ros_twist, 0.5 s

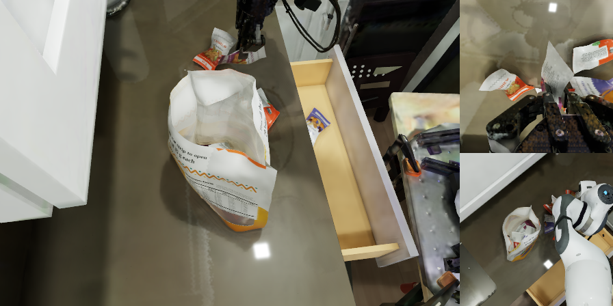R 544 -298 107, 19 6 -98, -29 96 0, 17. Camera 533 227 630, 3 -45 -89, -100 -7 0

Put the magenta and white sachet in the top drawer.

twist: {linear: {x: 0.000, y: 0.000, z: 0.000}, angular: {x: 0.02, y: 0.01, z: 0.00}}
gripper: {position: 0.000}
